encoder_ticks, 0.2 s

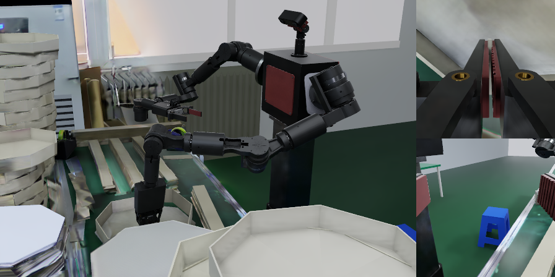R joints -77 55 89 -82 140 97 -90, 337 -152 316, -47 89 0, 89 47 -1, 84. L joints 20 74 -63 -33 -56 84 55, 657 299 60, 5 -21 -98, -98 -17 -1, 2. Camera 938 1678 920, -32 -88 -34, -94 34 0
1171,2669,3055,1118,3644,3155,1023,84,2281,2893,1337,1670,1407,3004,2669,2

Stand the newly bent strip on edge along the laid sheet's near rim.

1171,2669,3055,1118,3644,3155,1023,85,2280,2898,1338,1692,1407,2992,2682,0
